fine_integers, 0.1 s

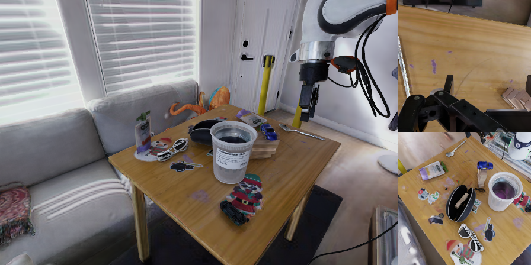R 394 -85 113, -17 24 -96, 4 97 24, 88. Camera 331 598 418, 48 -71 -51, -82 -57 1
39371,-8503,11349,-306,-29458,-3630,8820

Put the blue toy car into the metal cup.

40227,-7644,12382,-1171,-29349,-3450,8820
